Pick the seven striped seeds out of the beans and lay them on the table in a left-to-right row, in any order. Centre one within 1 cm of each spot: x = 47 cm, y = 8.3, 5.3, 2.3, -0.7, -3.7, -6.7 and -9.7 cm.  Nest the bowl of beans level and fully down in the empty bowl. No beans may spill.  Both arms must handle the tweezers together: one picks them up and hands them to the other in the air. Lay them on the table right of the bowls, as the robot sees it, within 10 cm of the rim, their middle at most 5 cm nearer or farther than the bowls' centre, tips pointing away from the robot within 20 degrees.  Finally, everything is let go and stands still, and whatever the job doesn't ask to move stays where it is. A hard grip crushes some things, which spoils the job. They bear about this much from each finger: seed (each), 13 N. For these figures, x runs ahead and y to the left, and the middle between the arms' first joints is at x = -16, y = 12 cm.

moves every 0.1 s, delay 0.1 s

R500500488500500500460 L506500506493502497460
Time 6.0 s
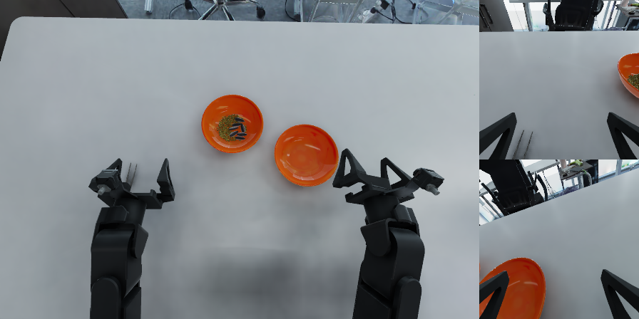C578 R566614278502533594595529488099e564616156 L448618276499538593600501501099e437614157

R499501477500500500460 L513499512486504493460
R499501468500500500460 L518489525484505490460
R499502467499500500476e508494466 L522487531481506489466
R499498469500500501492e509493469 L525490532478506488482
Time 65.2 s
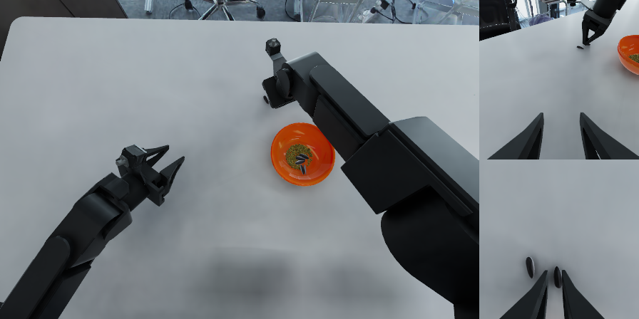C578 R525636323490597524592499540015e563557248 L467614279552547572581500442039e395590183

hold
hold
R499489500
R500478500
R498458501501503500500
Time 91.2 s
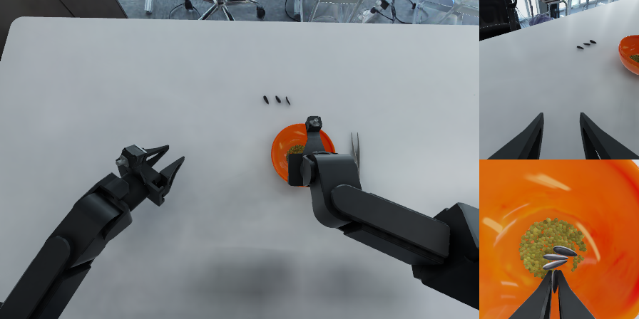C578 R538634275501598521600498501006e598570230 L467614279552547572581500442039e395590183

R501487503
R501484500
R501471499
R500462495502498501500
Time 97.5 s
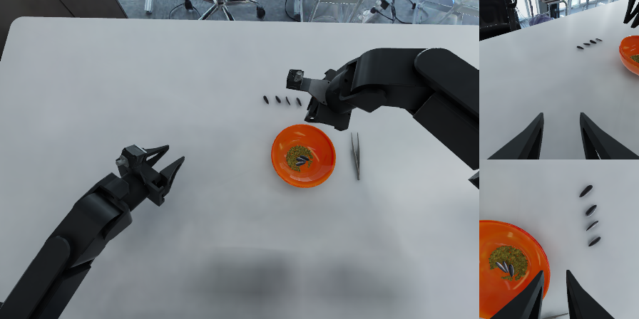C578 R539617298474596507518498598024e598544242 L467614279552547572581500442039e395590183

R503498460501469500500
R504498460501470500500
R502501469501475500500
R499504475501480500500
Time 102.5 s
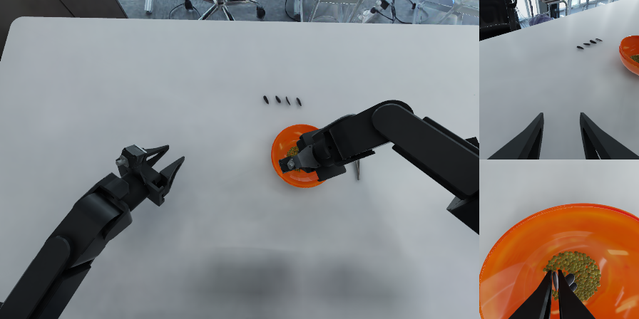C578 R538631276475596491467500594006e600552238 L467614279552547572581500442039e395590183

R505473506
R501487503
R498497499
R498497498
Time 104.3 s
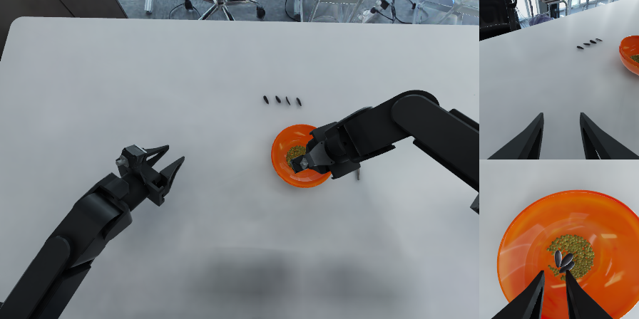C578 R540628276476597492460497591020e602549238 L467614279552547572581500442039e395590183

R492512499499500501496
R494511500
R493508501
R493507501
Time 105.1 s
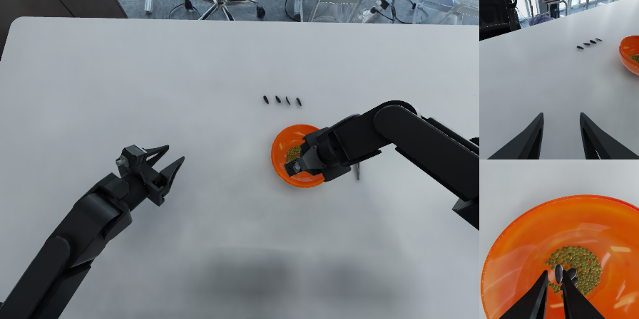C578 R538633276475596491459497591015e600552238 L467614279552547572581500442039e395590183

R495503501
R496503501
R496503501
R496503501
R496502500
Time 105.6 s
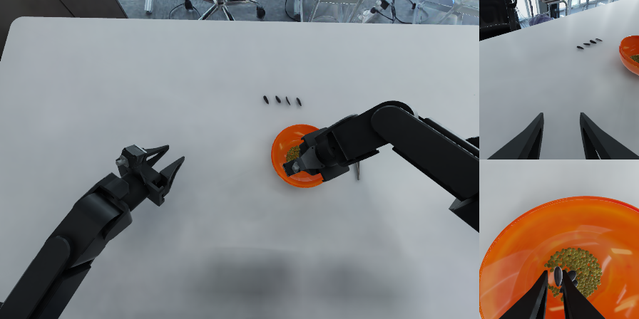C578 R538633276475596492460497591015e599553239 L467614279552547572581500442039e395590183

R498502499
hold
hold
hold
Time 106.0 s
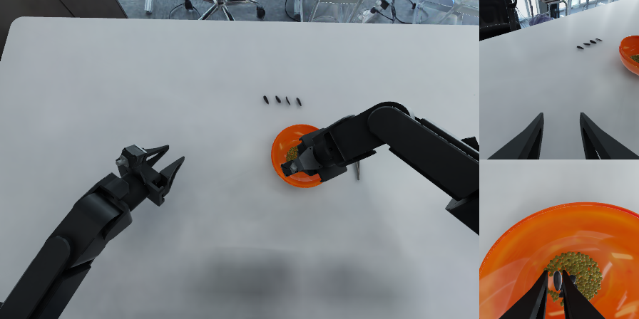C578 R537634276475596491460498591015e598553239 L467614279552547572581500442039e395590183

hold
R499501501
R499502501
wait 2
R500501499500500500493
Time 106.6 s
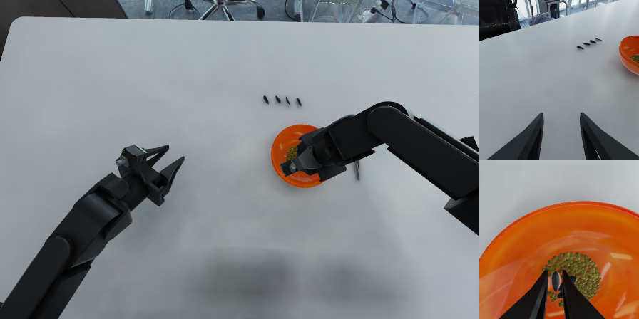C578 R537634276475596491459497591015e598553239 L467614279552547572581500442039e395590183

R500501499500500500493
hold
hold
hold
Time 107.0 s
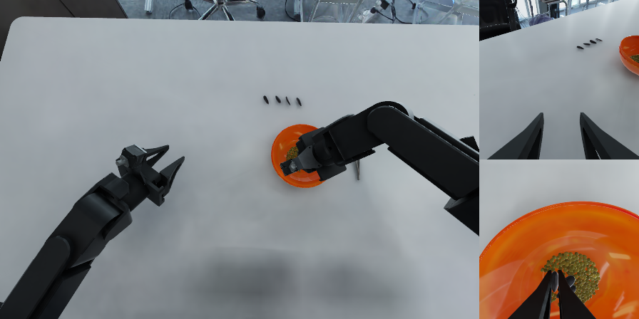C578 R537634276475596492460497591007e598553239 L467614279552547572581500442039e395590183

hold
R501497499
R501494500
R503488502
R505482504
R508471507
R513462509
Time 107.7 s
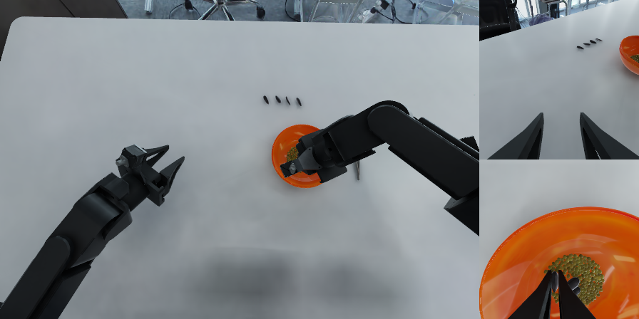C578 R537633274475596489459500591007e599553239 L467614279552547572581500442039e395590183

R512469512504500500500
R506483509503500500500
R500492502
R501494502
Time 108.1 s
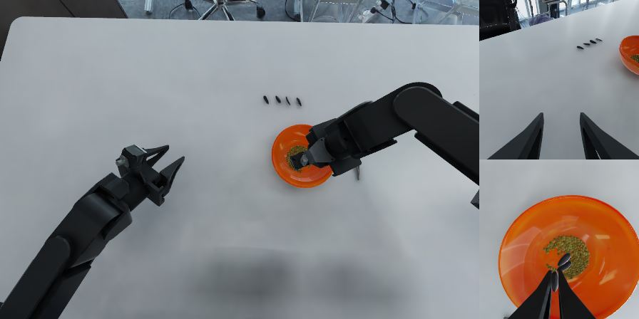C578 R540625277476597491459498591007e601548239 L467614279552547572581500442039e395590183

R500494502
R500494502
R500495501
R501497500
R502498501
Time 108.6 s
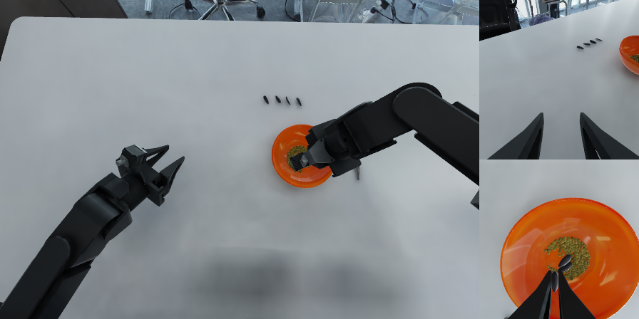C578 R540624277475596491459498591007e601548239 L467614279552547572581500442039e395590183

R503498501
R502498502
R501498501
hold
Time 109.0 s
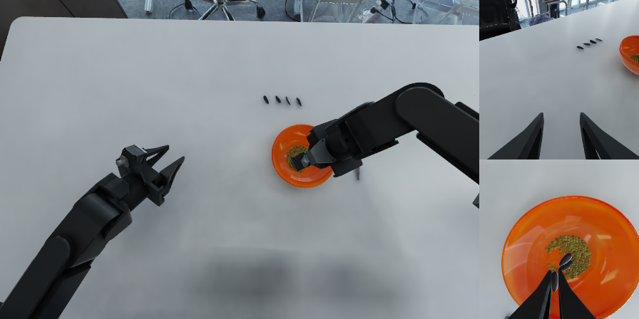C578 R540624277475596491459498591007e602548239 L467614279552547572581500442039e395590183

hold
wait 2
R501492504500509500500
R501484509500518500500
R507485522501523499500
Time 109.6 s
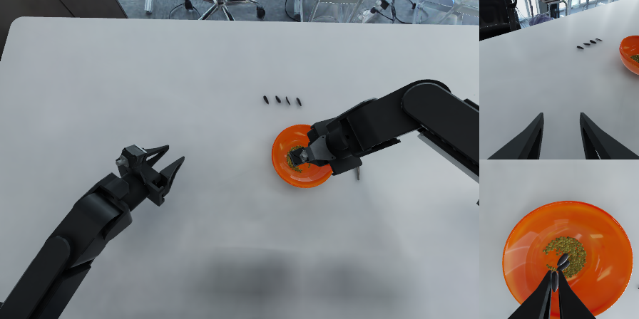C578 R539620279473596495473498596007e603547238 L467614279552547572581500442039e395590183

R508490528500528500500
R509498536499530499500
R512503542499530499500
R511504548499532499500
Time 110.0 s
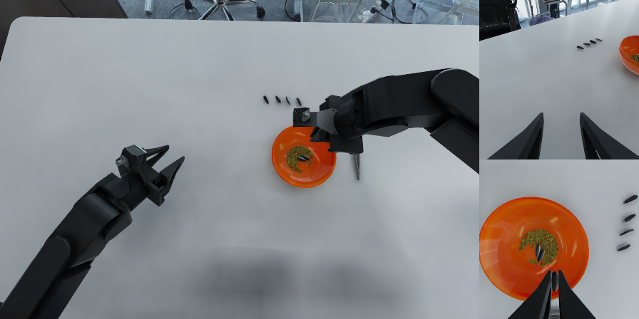C578 R542617290473596504508498600007e604545238 L467614279552547572581500442039e395590183

R503503547499531500500
R499502547499530501500
R502502545499531501500
R504508541499531500500e472514510
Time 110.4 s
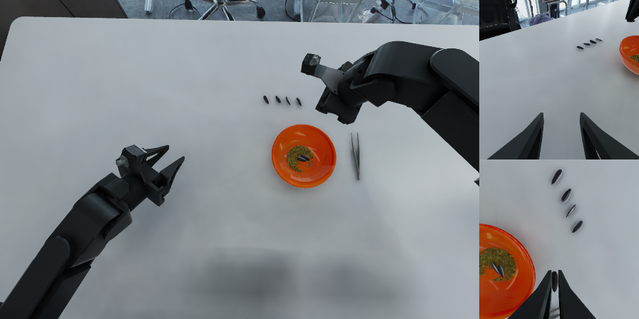C578 R546617311480597516557498582007e597547242 L467614279552547572581500442039e395590183

R502513536499530501500e470516509
R497528521499526502500
R497547503497522500500
R499552494496519499500
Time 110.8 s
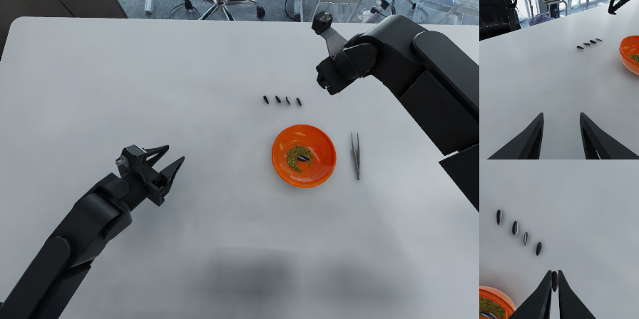C578 R548622323486596525584498554007e588551244 L467614279552547572581500442039e395590183

R497546494497516500500
R495529497498509500500
R495518497498504500500
R497513499
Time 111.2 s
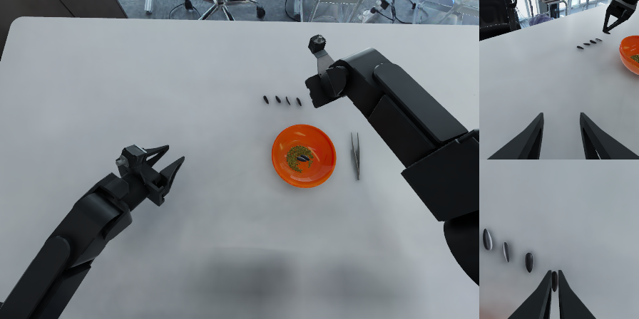C578 R548632323490596525591499541007e583557244 L467614279552547572581500442039e395590183

R497514498
R496513496
R495510495
R496509495
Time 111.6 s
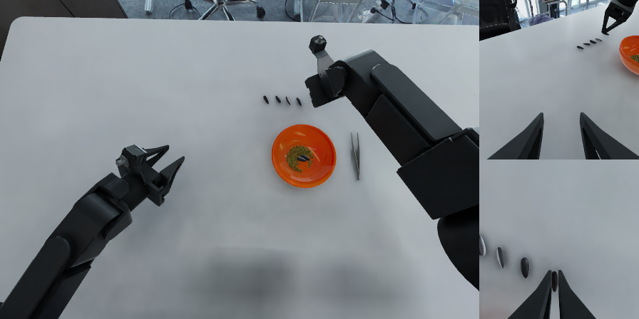C578 R548634323490596525592499540007e582558244 L467614279552547572581500442039e395590183

R495508496
R496509496
R496509496
R496507496
R497503498
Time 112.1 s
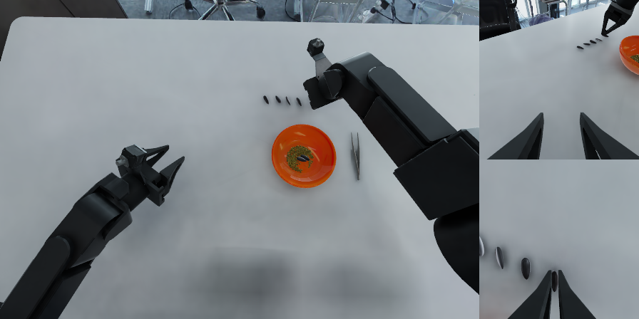C578 R548636322490596524592499540007e581558244 L467614279552547572581500442039e395590183

hold
hold
hold
hold
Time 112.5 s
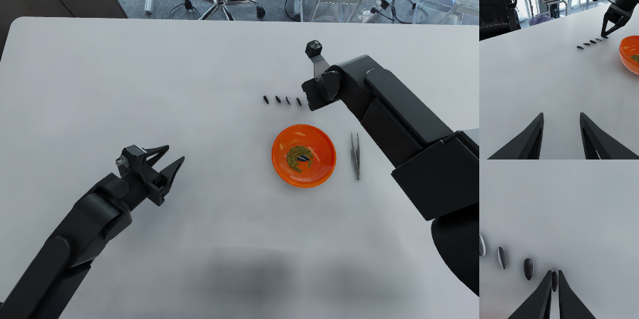C578 R547636322490596524591500540007e581559244 L467614279552547572581500442039e395590183

hold
hold
R501500500500500500509
R501500500500500500509
R500500500500500500506
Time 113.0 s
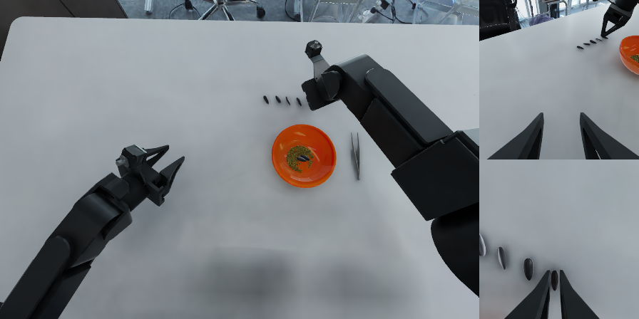C578 R547636322490596524591500540014e581559244 L467614279552547572581500442039e395590183

hold
hold
hold
R500490500500499500500
R500480500500498500500
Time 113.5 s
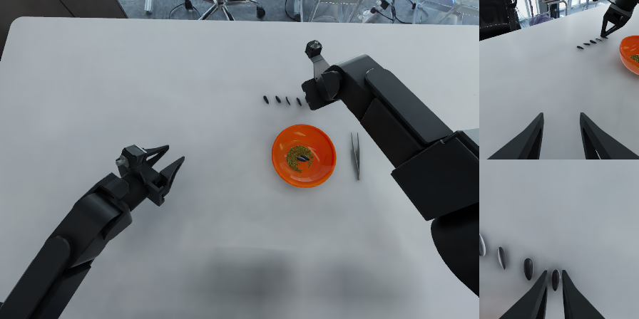C578 R547636322490597523592500540015e582558244 L467614279552547572581500442039e395590183

R498461501502491501500
R502447502502485501500
R503446490504478501509
R497456473504472501509
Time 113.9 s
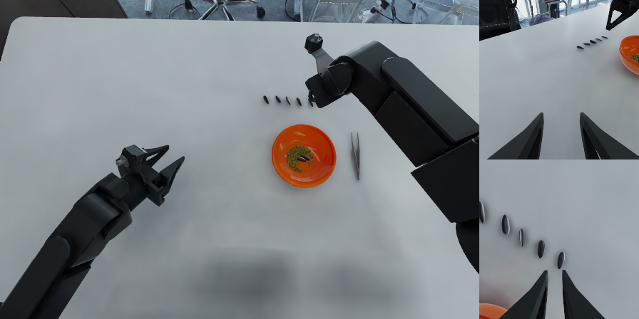C578 R547621320486597521582499557019e590554242 L467614279552547572581500442039e395590183

R492481448502468501506
R489498437501467501500e539508475
R488506429500466500500e534512474
R488506430499468501500
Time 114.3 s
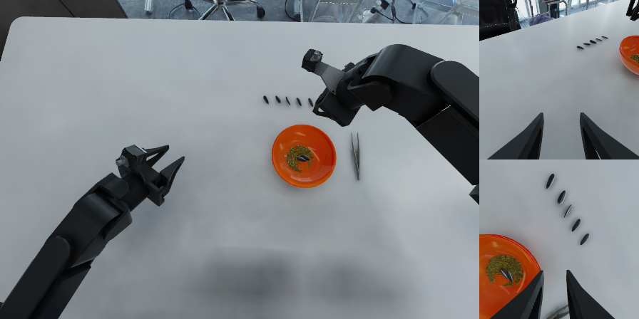C578 R543617298477596514548499588024e604552236 L467614279552547572581500442039e395590183

R491502447501473500500
R493506461502479500500
R493516476500488500500
R495524487499496499500
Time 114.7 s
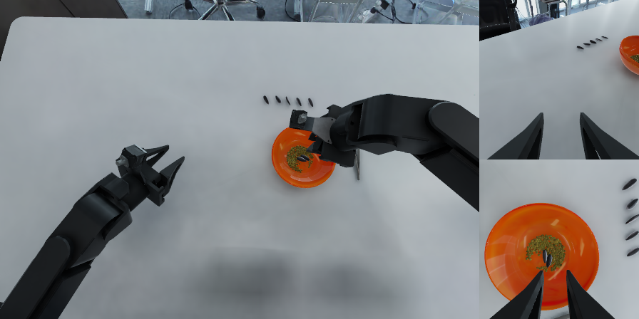C578 R538619283472596509520497598024e609555231 L467614279552547572581500442039e395590183

R496529492
R494528495
R495519497
R498514498
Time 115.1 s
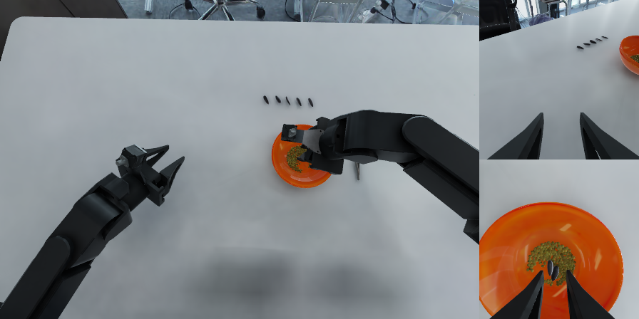C578 R537627282473596508519497598024e607558231 L467614279552547572581500442039e395590183

R500508498
R500506496e499506498
R499504495e500506497
R498504496
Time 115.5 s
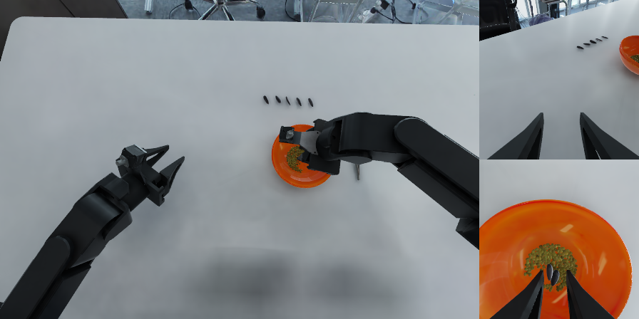C578 R537630281474596507519498598024e606559231 L467614279552547572581500442039e395590183

R498501499
hold
hold
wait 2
R499502499500500500489
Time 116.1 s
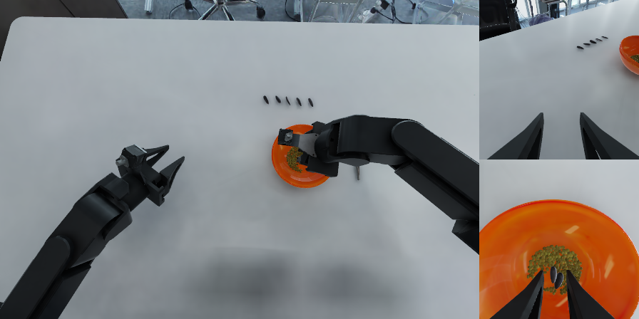C578 R537630281473596507519498598024e606560231 L467614279552547572581500442039e395590183

R499505498500500500489
R500506497500500500494
R499509496
R499510497
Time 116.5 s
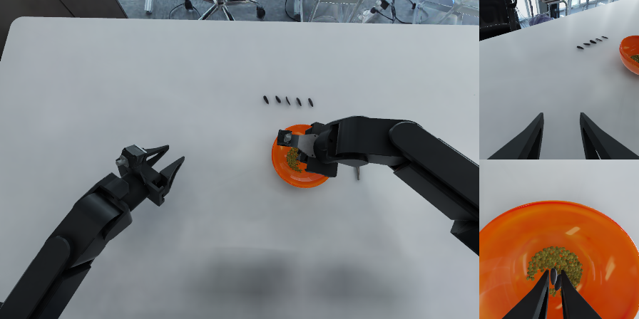C578 R536631281473596507518498598012e605561231 L467614279552547572581500442039e395590183

R498509498
R499506498
R501505498
R501504498
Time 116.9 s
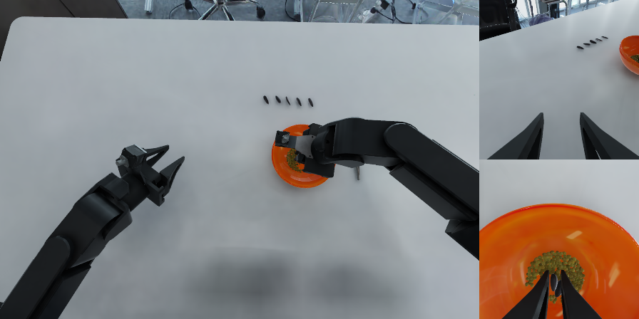C578 R536632281473596507519498598012e604561231 L467614279552547572581500442039e395590183

R501504497
R501504497
R501504497
R501502498
hold
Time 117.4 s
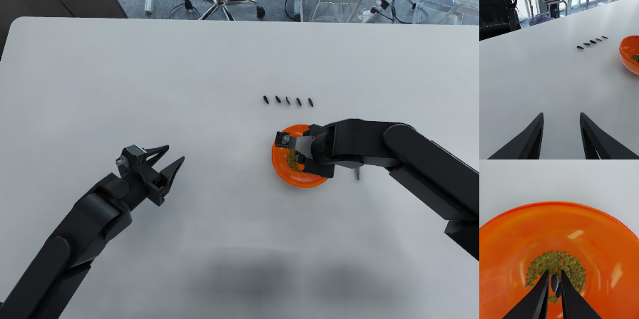C578 R536633281473596507519498598012e604562231 L467614279552547572581500442039e395590183

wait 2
R502501500
R504501499
R505502499
R506502499
R505501499
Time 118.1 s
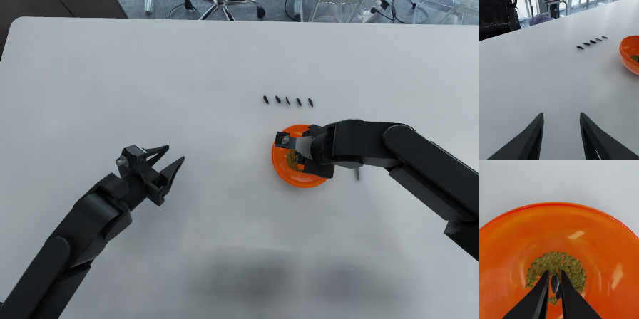C578 R535633281473596507519498598012e605562231 L467614279552547572581500442039e395590183

R505501500
R506501500
R506501500
R506501500
R506501500
R505501500
R504501500
hold
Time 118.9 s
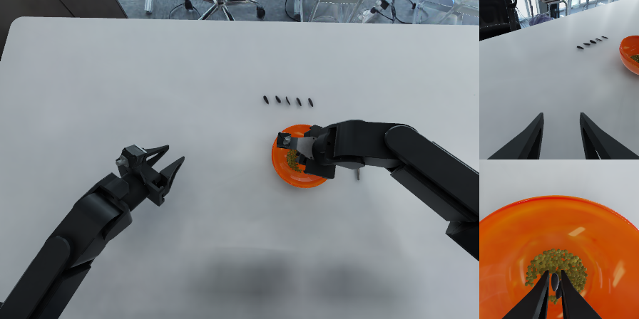C578 R536634281473596507519498598012e605562231 L467614279552547572581500442039e395590183

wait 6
R500501499
hold
hold
R500500500500500500495
R500500500500500500495
hold
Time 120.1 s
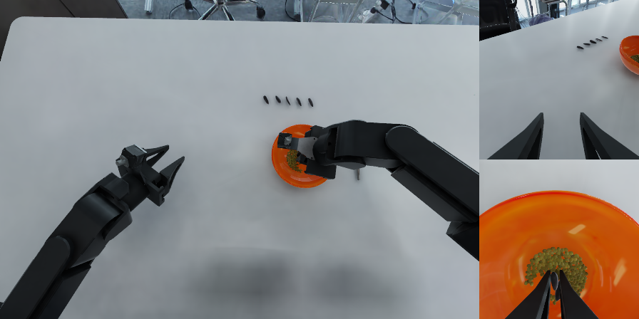C578 R537634280473596507519498598008e605562230 L467614279552547572581500442039e395590183

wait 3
R500496501
R501493501
R502487501
R504482502
